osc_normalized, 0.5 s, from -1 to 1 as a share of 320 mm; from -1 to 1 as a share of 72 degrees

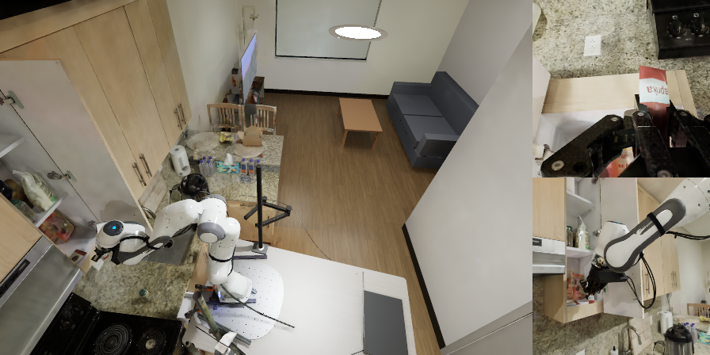R 567 129 710, 60 1 -80, -1 100 1, 17. Camera -386 570 1858, 17 -70 -69, -97 -23 0

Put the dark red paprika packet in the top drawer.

[-0.007, 0.052, -0.348, 0.045, 0.174, 0.076, 0.99]
